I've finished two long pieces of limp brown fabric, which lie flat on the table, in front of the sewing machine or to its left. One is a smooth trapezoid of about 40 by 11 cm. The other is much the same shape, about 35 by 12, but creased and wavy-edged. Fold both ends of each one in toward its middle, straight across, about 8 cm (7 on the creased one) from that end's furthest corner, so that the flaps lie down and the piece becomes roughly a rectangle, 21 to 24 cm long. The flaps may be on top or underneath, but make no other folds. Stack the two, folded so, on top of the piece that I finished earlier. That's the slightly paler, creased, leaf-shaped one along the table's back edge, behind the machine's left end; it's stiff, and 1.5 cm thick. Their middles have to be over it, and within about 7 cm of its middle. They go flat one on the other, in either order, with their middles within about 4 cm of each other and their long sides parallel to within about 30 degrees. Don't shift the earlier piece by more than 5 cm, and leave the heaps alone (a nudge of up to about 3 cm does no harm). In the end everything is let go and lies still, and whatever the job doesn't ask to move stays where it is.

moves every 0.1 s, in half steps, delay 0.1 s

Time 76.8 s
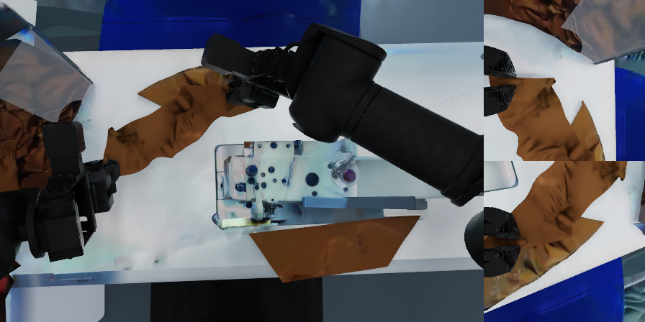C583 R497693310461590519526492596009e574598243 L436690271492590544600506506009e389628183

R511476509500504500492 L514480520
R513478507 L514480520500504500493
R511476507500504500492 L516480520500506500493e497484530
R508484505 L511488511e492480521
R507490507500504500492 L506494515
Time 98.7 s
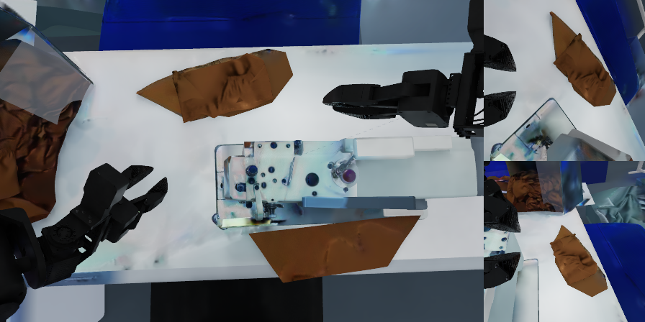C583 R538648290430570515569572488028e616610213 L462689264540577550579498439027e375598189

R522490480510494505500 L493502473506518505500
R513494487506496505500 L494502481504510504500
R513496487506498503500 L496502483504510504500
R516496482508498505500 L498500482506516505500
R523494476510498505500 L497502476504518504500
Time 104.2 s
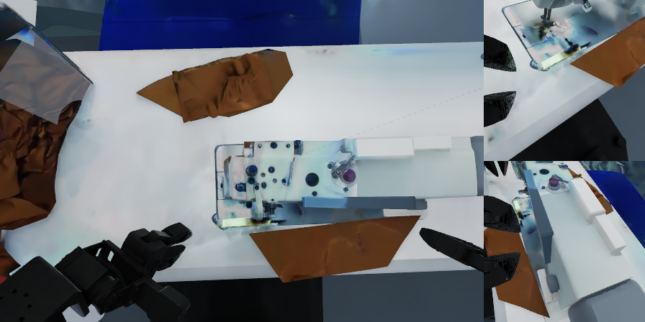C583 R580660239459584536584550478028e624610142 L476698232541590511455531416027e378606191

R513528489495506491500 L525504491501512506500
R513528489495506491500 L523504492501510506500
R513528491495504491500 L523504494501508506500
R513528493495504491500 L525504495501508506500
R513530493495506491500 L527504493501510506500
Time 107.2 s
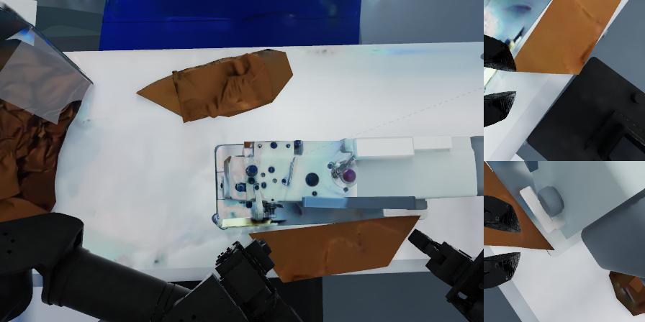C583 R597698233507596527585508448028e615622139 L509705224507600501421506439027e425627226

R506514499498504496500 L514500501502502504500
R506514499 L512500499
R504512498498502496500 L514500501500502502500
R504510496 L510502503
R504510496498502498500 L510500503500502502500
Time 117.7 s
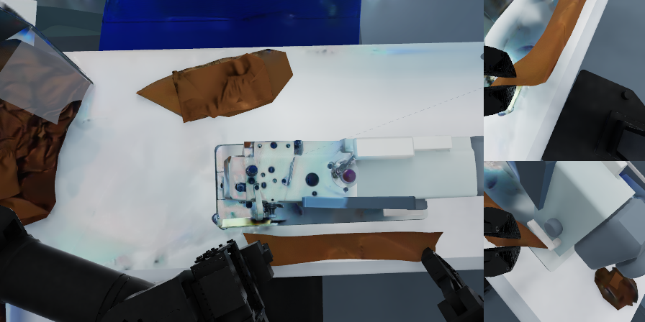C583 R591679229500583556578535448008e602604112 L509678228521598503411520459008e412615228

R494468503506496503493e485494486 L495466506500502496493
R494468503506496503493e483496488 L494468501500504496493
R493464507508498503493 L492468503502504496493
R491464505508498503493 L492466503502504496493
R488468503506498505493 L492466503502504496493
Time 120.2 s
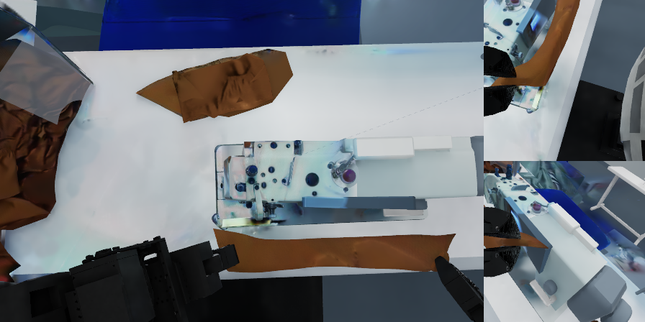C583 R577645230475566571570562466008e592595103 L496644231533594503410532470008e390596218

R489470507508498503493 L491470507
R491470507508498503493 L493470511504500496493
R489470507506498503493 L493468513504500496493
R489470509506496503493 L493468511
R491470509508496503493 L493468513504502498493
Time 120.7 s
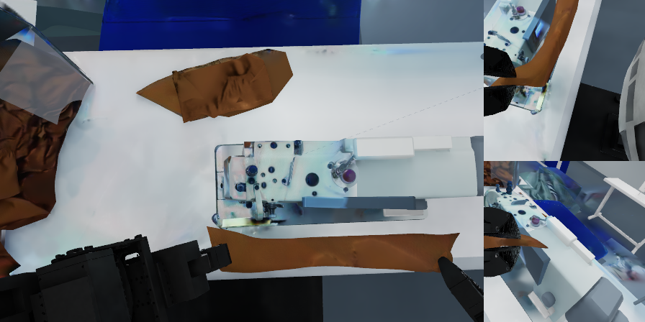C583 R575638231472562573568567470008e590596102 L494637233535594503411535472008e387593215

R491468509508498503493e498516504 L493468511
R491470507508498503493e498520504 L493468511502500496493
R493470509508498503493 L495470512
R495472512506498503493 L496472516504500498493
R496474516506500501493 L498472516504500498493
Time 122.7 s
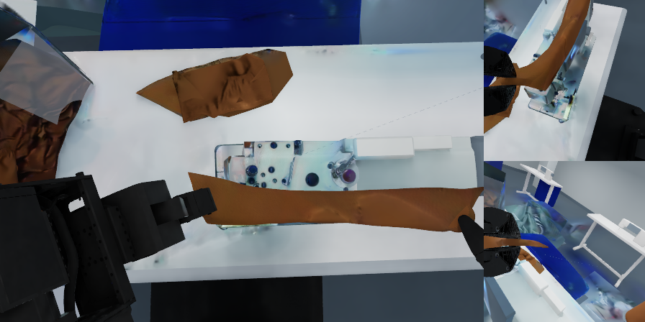C583 R570616247465543583562577486008e602609114 L490615251536592514414538467008e388583218

R493490527 L498490520504496502493e504480504
R491492529502498496493 L500492520e502478502
R491492527e528520539 L496492522502496502493
R491492527502498496493e526524541 L496492522502496502493
R491488531 L496492520504496502493
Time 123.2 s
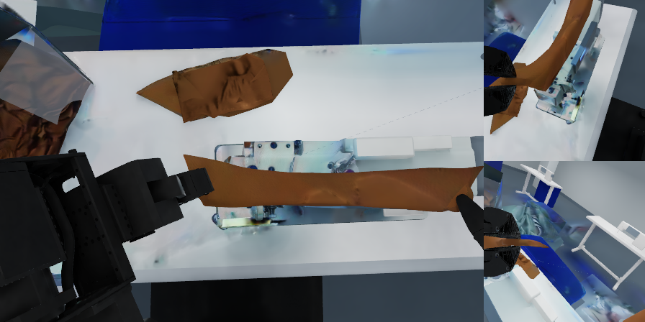C583 R568614254465542584563577488008e610611122 L488612257533593517414537464008e389579219

R491488529504500496493 L498494520
R491490525 L498494518502496502493
R489494525502498496493 L498496518e504482502
R487496527e528508543 L498498518504498502493e502482500
R489498529500498496493e527510547 L494500519504496502493
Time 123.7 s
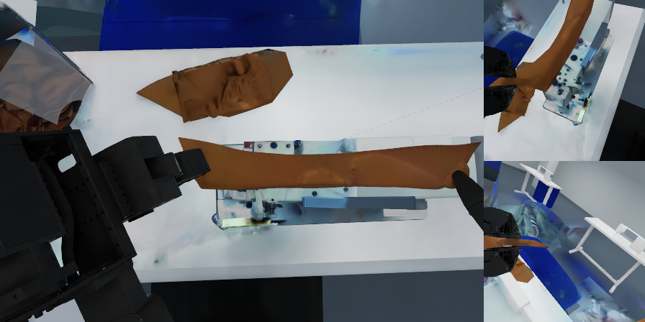C583 R567613261466541584565576489008e616612130 L487612261531593519415537462008e390578220

R489496531500498496493 L494500517504496502493
R491496529 L494498519502496502493
R491496527501498494493 L494498519502496502493
R491498529501500494493 L496500520502496502493
R489496527e520498542 L498500516e504484502
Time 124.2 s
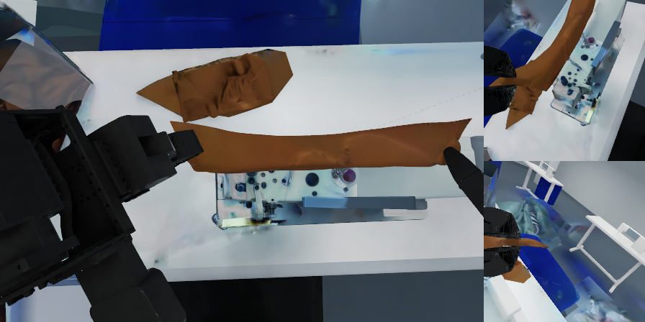C583 R565614268466543584567573489008e623611140 L485612266529593522416536459008e390577220

R487500525500498496493e518500542 L498502516502498502493e502482500
R489498527500498496493 L494502515504498504493
R491500529499498494493 L494504515502496504493
R491502529 L494504515
R491502527501498494493 L496504518502498502493
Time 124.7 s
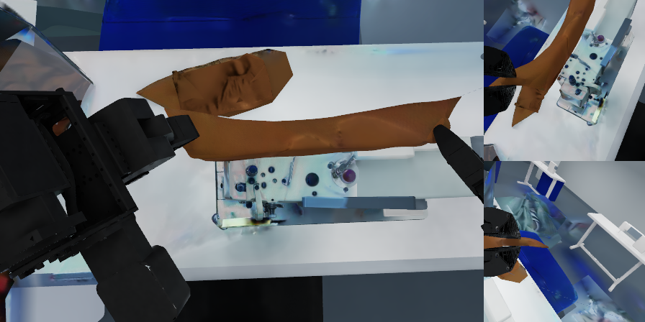C583 R563615275467545583569571489008e628608151 L484613271526594524416534457008e391575220

R489502527 L496504518502496502493
R487500527500498496493 L496506516
R489500525 L497506514502498502493
R489500525498498496493e512482541 L497508514502498502493e502488500
R489504527499500494493e511480543 L497510512500498502493e502486500
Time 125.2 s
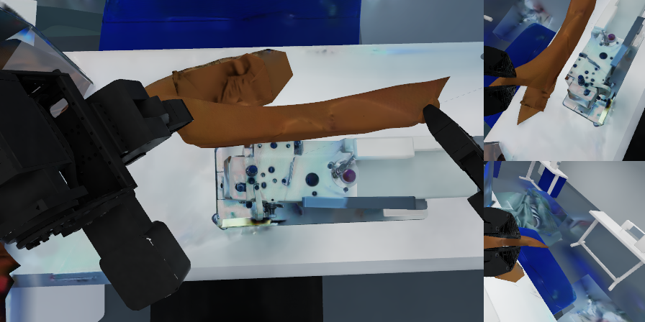C583 R561617282468547582572569488008e632602160 L482614275524594526417533455008e391575221

R487504527499500494493 L495510513500496504493
R485506525 L495510513
R487506525498498496493 L497510514502498502493
R487506525499498494493 L494510515502496502493
R487506527499498494493 L495510513
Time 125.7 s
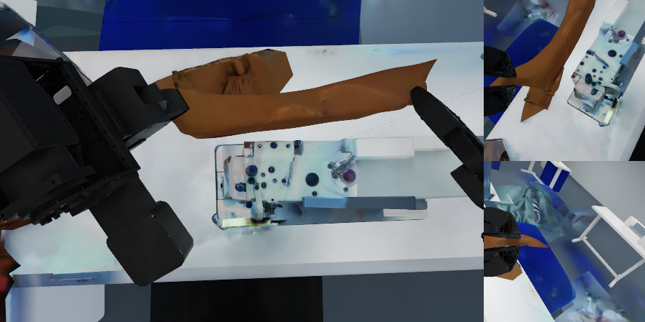C583 R558619288470551581575565487008e635594170 L480617279521594527418532452008e391574221

R488506523 L497510514500498502493
R490508523498498496493 L497512512500498502493
R488508523498498496493 L497514512500496502493
R488508523499498494493 L497514512
R486512523497498494493 L497514512500498502493
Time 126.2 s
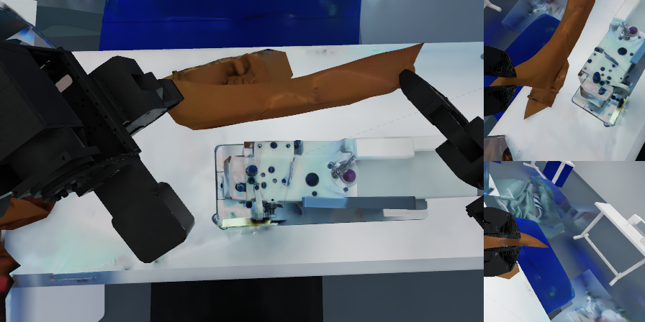C583 R556622295471553580577562486008e635581181 L477620282518594528420530449008e392574222

R486514523496498496493 L497514512500498502493e504492504
R488512523498498496493 L497514512500498502493e506492505
R488512523498498496493 L497512512500496502493
R486510521496498496493 L497512512
R486508523498498496493 L497512512500498502493
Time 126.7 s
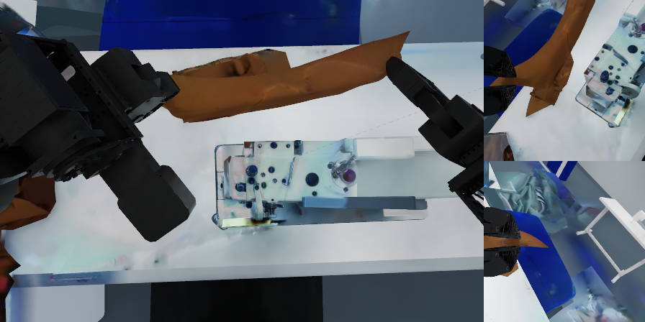C583 R553626301473557577580558485008e632568192 L475624286516595528421529446008e392574222

R486508523498498496493 L495514512
R486512523496498496493e476462540 L497516512498498502493
R483510524498498496493e474464539 L497516512498496502493
R486510523499498494493 L497516512
R486512521497498494493 L497516512500498502493
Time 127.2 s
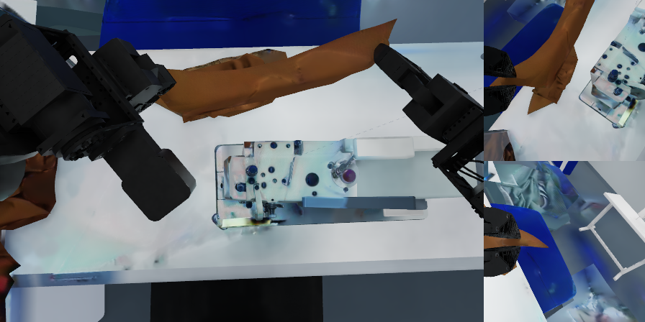C583 R551629306475560576582555484008e627561201 L474627289514595527422527443008e393575223

R483508524 L497516512500498502493
R484508522498498498493 L497514510500498502493
R484514516496498496493 L495516510
R482516516 L495520508500498502493
R480520514496498496493 L495524506
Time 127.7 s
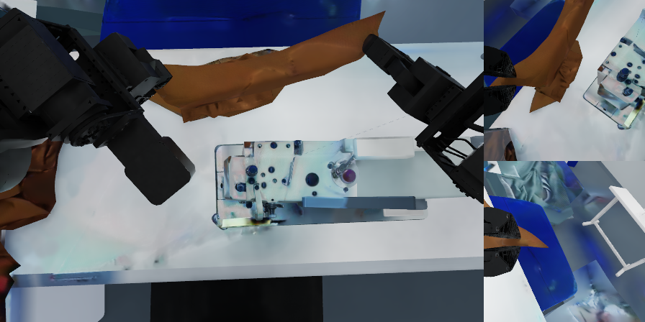C583 R549634311477563574584551483008e621557209 L471631292512596527423526441008e394576224

R483522512496500496493 L495526506498498502493
R482518514496498496493 L495524506498498502493
R483520512496498496493 L495524506500498502493
R482518514496500496493 L495524506500498502493
R481518512496500496493 L495522506
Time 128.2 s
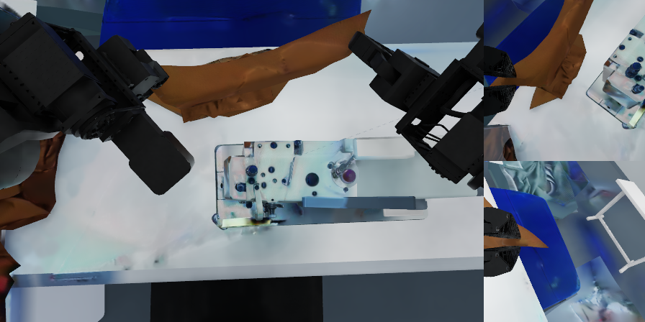C583 R546640315480567571586547481008e616556216 L469638293510596526424524439008e394578224

R483520508 L498522504498498502493
R485522504496498498493 L498526500
R484526500494498495493 L496528498
R482522502 L494530499498500502493
R482524500496500498493 L494528499
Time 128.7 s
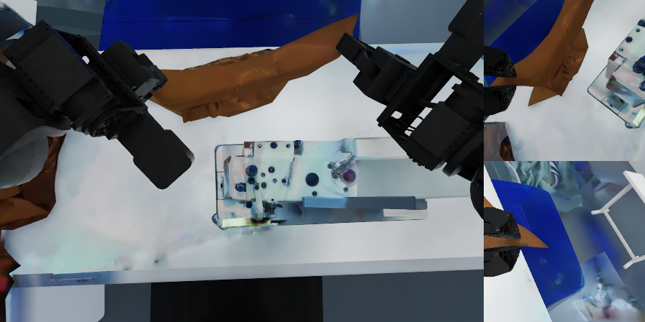C583 R543647316482570569588542479008e610556222 L467645294508597525425522437008e394581224

R484526500494500497493 L494528499498500502493
R484524502496500496493 L496528498
R484522500496500496493 L496526498498500502493
R484524496e490518515 L496528498
R484524498496500498493e492520515 L494528497500500502493
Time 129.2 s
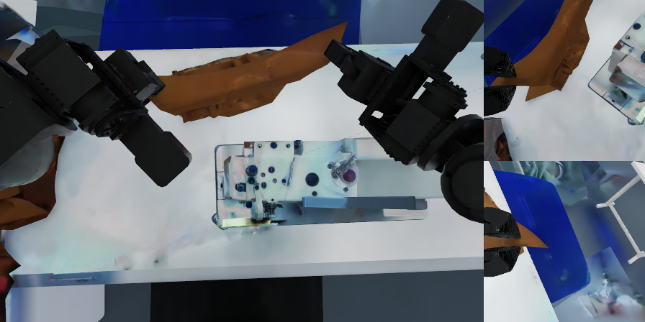C583 R541653317485574566590538477008e606558227 L465652294506597523426520436008e394583224

R484528496494500497493 L494530495
R482524498496500498493 L494528495498500502493
R482524496496500498493 L494528495
R484526496494500497493 L494528497498500502493
R484524498496500496493 L496528496
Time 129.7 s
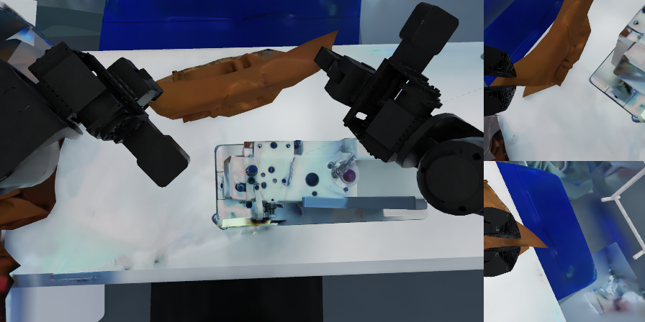C583 R539661316489577563590534474008e603562230 L463659293505597522426518435008e394585224

R484524498496500496493 L496526498498500502493
R486514497e499520506 L500516498
R488510499e504520502 L500514498
R488514499498500500493 L502516498
R486516497 L498520498
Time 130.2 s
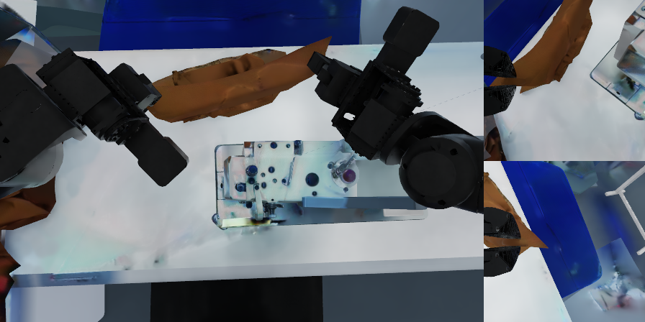C583 R538665316491578561591531473008e601565233 L462663293504598521426517435008e394586224

R486514499496498500493 L498518498498500502493
R488512499 L496516498
R488508501498500500493 L500514498
R486510499 L502512498
R488508499498500498493e498518504 L500510500
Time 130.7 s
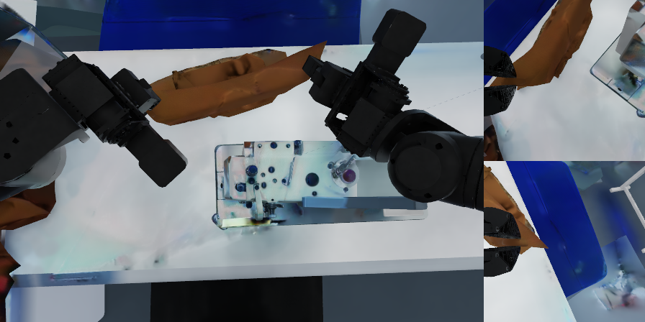C583 R537669316492580559592529473008e598567235 L460668292503598520426515434008e394588224

R490508499e500518504 L500510500
R486506499 L500510498
R490506499 L502508498500500502493
R488502499 L500506498
R490502501500500500493 L502506500
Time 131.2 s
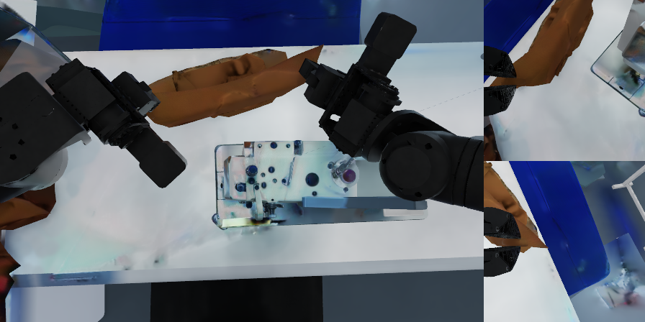C583 R536672315494581558592528472008e597570236 L460670292502598520426515434008e394589224

R488504499 L502508500
R488504499498500500493 L502508500
R490504499 L504508498
R490504501 L502508498498500500493
R490506497498498500493 L502508498
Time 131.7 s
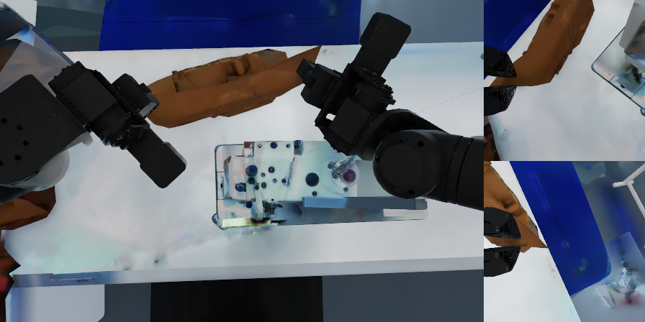C583 R536674316495582558592527471008e596571236 L459672292502598519427514434008e394589224

R488506497 L504506498
R490504499e500514502 L506506499
R490500499e504512500 L506502499
R492498499 L506500499
R492496499 L506500499
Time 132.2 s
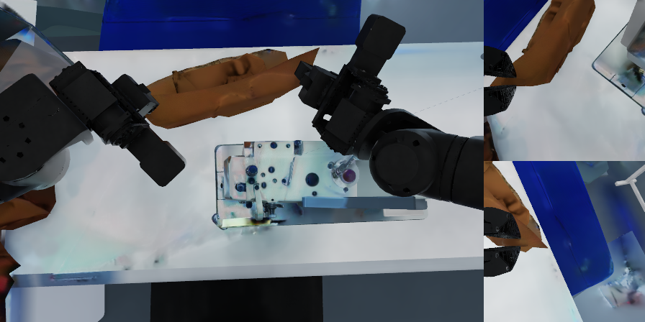C583 R535676315495582557592526471008e596573237 L458674292502598519427514433008e394590224

R494496499 L506500499
R494496499 L506498499
R494496499 L504498498
R496498500 L504498500
hold
hold
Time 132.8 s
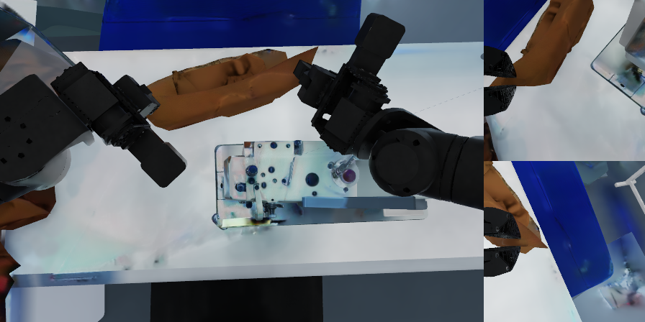C583 R534675316494582557592526471008e596573237 L459674292502598519426514434008e394590224

hold
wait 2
R500510504498502498493 L498512504
R499522508 L495522508
R499528512496502498493 L493530509498500502493
R501530512 L493532509
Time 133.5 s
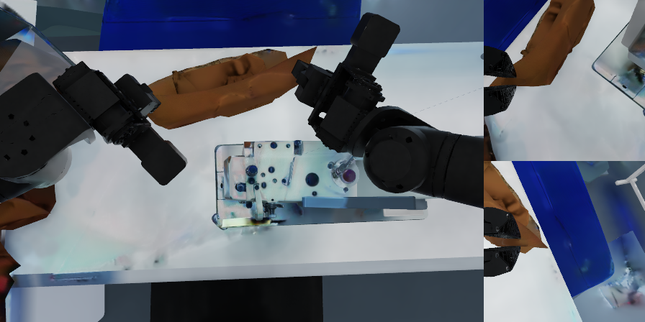C583 R534678316496583556592525470008e594574238 L459676293502598519426514434008e395591224

R499526514498504498493 L493530509498498500493
R499528512 L491532507
R499528512498502498493 L491532507496498500493
R501528512496504498493 L493532507
R499528512 L493530509
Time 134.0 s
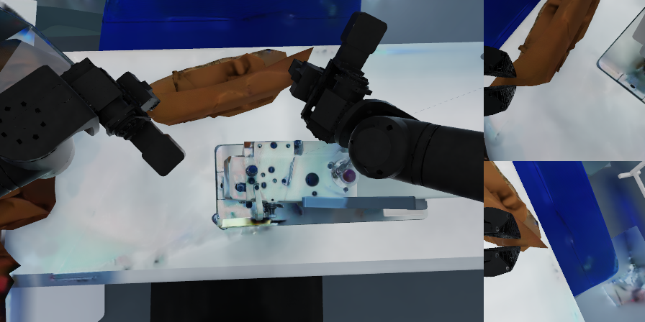C583 R534684319499584554592522468008e589578240 L457683296502598517427513433008e397593226

R499528514496502500493e489530505 L493530507
R501528514e490532503 L493530509498498500493
R500526516498504500493 L493530509
R499526514496504498493 L493530509498498500493
R497526514 L493530509496500498493
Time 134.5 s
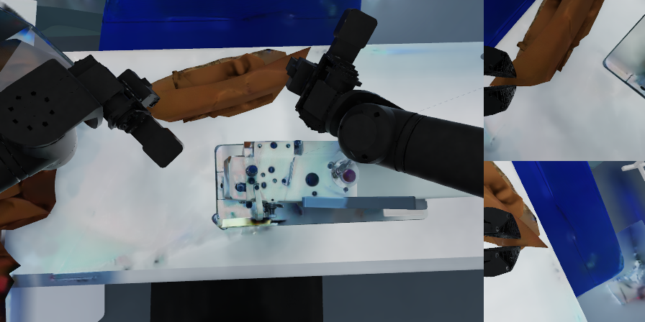C583 R534691322501586552592520466008e585584242 L456689299503599517428513432008e400595227

R498526516498502500493 L493530509
R501526514496502500493 L491530509
R499516508e494526499 L496520504
R499512512e498528498 L495518506498498500493
R499518512498504502493 L495518510
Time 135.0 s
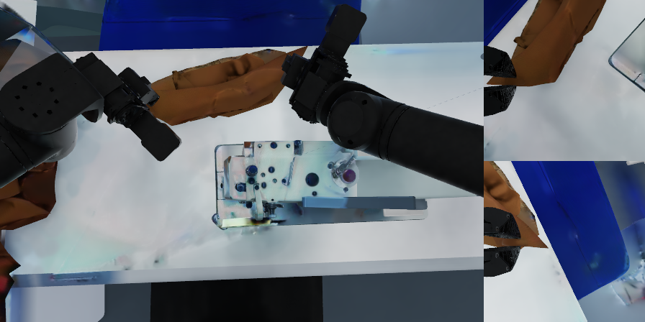C583 R533696325502587550592518465008e581589243 L454695301504599515428513432008e402598229

R501518512 L493520509
R497516512496502502493 L495518508498498498493
R499514510 L495518506
R501510512 L495516506
R499512508498500502493e494522497 L498514504
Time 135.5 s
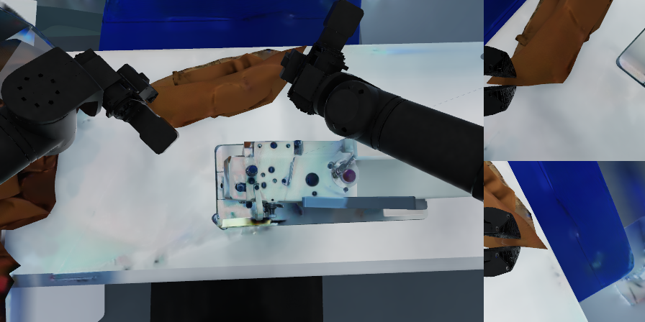C583 R533700328502588547591518463008e578593243 L453699304505599515429514431008e404599230

R497512508e494524497 L496512504
R501510508 L496512504498500498493
R501508508498502500493 L498512504
R497508506 L498510504
R499506506 L500508502
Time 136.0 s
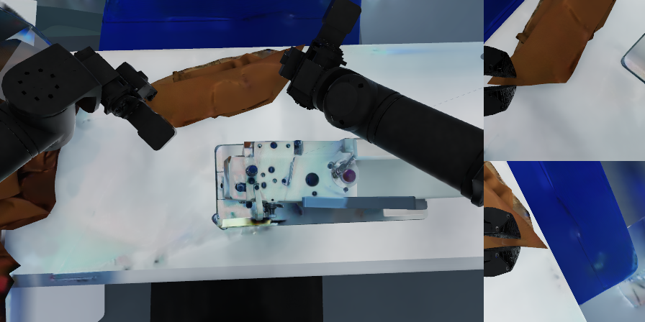C583 R533702329502589546591518462008e576596243 L452701305506599514429514431008e406600230

R500508504 L498510502
R499508506498502502493 L498510502
R497508506 L498510502498498500493
R499506508e494518495 L498510502
R499506506e496520496 L498510502
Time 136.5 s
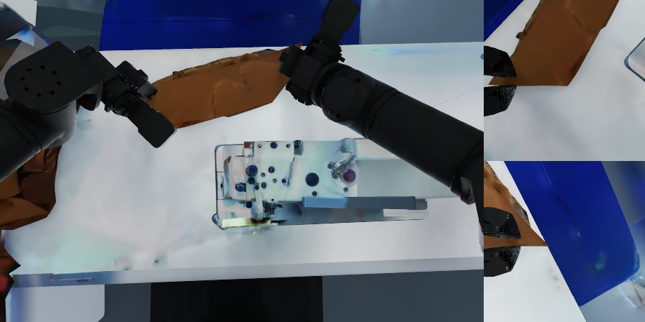C583 R532704331502589545591517462008e574598243 L452703306506599514430514430008e407601231

R500508504498502502493 L498510502
R503508506 L498510502498500498493
R499506506 L498510502
R498504502 L498506502
hold
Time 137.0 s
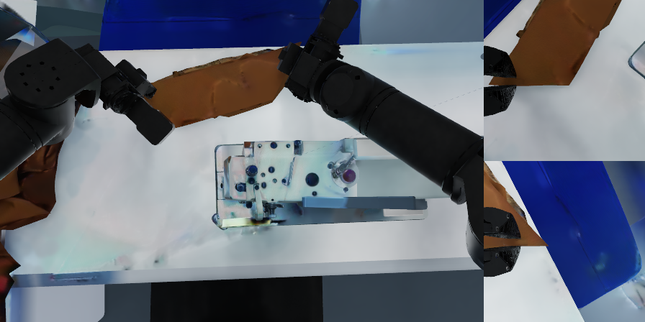C583 R532706332502590544590517461008e572601242 L451705307507599513430514430008e408602231

hold
hold
hold
hold
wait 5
R498490500503498490493 L504488500504502504493
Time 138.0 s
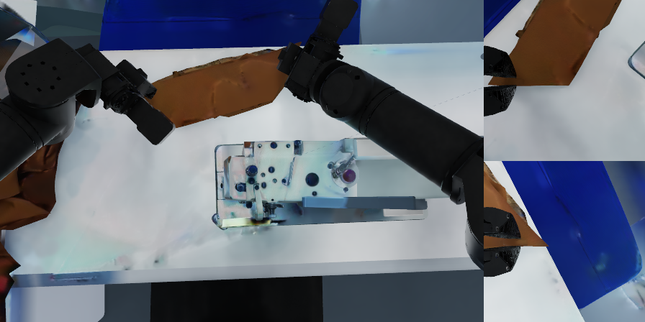C583 R532706332502590544590518461008e572601242 L451705307507599513430514430008e409602232

R494480499508498483493 L508478501505502509493
R486474497510496481493 L510470503505504511493
R490480497506496485493 L504476504505502507493
R492482497508494485493 L506476505507504509493
R492476499510492481493 L506476503507504511493
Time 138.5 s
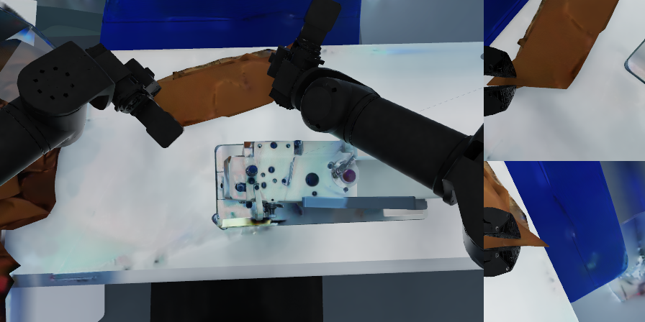C583 R531702331512586549593508463008e570599243 L454700307501599516427512432008e408600232

R488476495510492479493 L513472505509506511493
R490484499507494487493e494504499 L508480505505504507493
R488488497507490489493e504506498 L514484503507506509493
R489488493509484489493 L515482506513510513493
R485486492509482489493 L524480503513512513493
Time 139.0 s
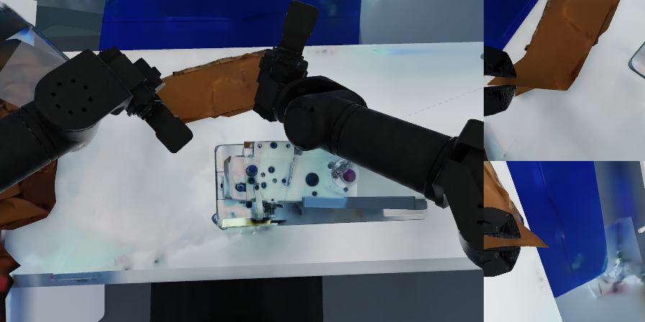C583 R527697331518579559596498473008e570597243 L456695309492597525423510437008e409598233

R488488495506476497493 L522484502511514511493
R488488499505470507493 L521486506513516511493
R494490497501466512493 L521490506513516511493
R494492495499466514493 L520492502511516511493
R496492500501468514493 L516494502507514509493
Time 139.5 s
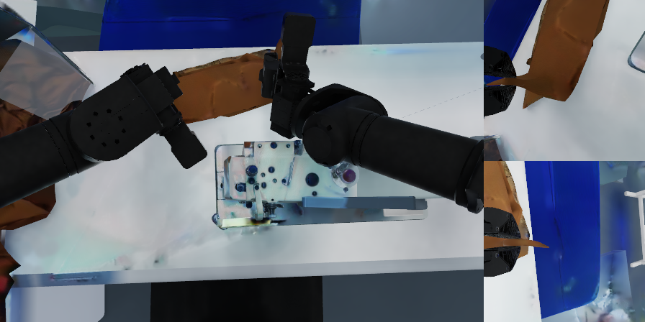C583 R523695329500577563600503496008e577594243 L461692310487593535415508448008e410597234

R496496498501468512493 L514496503505514507493
R498498496499466512493 L513496505505516507493
R500496498499466514493 L514498503505516507493
R504496502501468514493 L514498503506516505493
R504498504503468512493 L514498503504516504493
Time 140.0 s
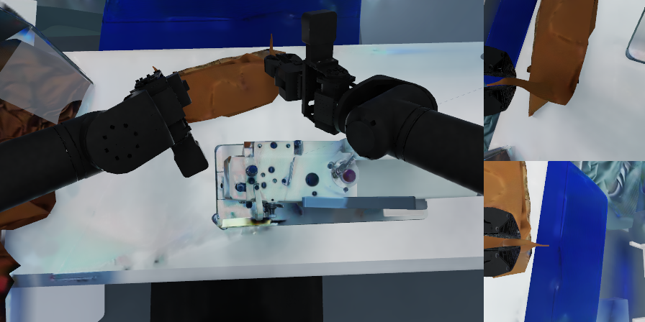C583 R520694328469576558595517527008e586591241 L464692311486590541409505459008e412596235

R500502502503468512493 L512498503501518506493
R500504500503468512493 L513500505501518506493
R500508498505468511493 L511502509501518508493
R500510498507468511493 L513502507499520508493
R494512497510470505493 L515504508497522508493
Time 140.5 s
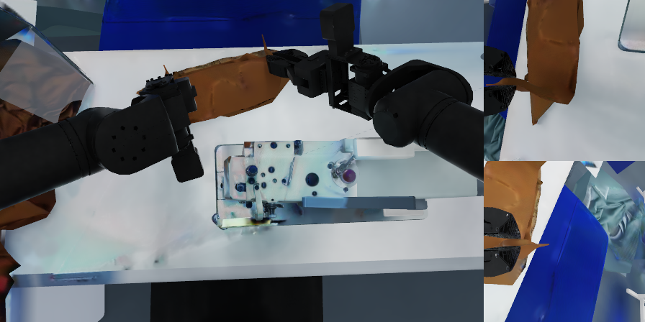C583 R518694328444568547579527555008e587593240 L468693311488589543403500474008e414594237

R496514498510474499493 L515506510495522506493
R492512497508478497493 L513506509495518506493
R494512499505486492493 L507504511495514506493
R494510497505490490493 L509506509496512504493
R492510497505490490493 L507506509496510504493
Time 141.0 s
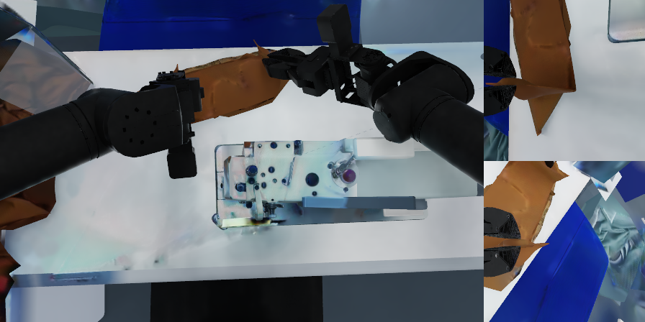C583 R516697327436566540567522571008e583597241 L471695312492591541401495491008e419592239

R496508500505490490493 L508508505494510503493
R494506499505492490493 L506506505496510504493
R496504500503494492493 L505504507496508502493
R498502502502496496493 L502502504
R500504500501496494493 L501502506500502502493
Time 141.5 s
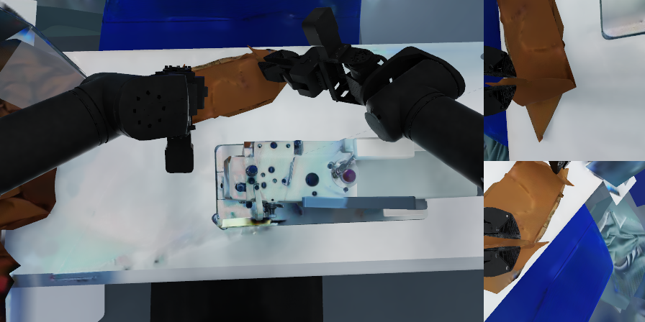C583 R514698326438569537563515576008e580597242 L473697313493593537400493500008e424592241

R500506500501496492493 L502504502498504502493
R498506500501496492493 L504506502496506502493
R500504502503496492493 L502506504
R502504502503498492493 L504506504498504502493
R500506502501498492493 L504506502496504502493
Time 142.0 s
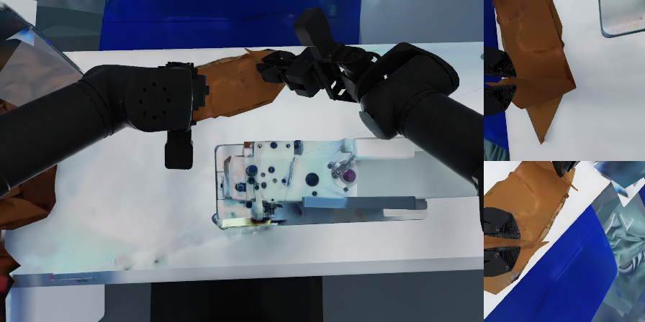C583 R513700326441572536562511578008e577596242 L474698314493594535400492504008e427592242

R498506500501496492493 L504506502496504502493
R496504500501496492493 L504506504498504502493
R500504502501496492493 L504508502498504502493
R500504504503496492493e496506500 L504508502496504502493
R500504502e502506498 L500506502
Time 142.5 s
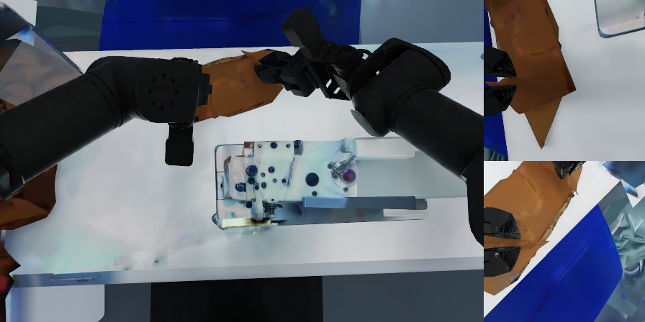C583 R512701326445576534559507580008e575596243 L476700314494595532401491507008e430592243

hold
hold
hold
hold
hold
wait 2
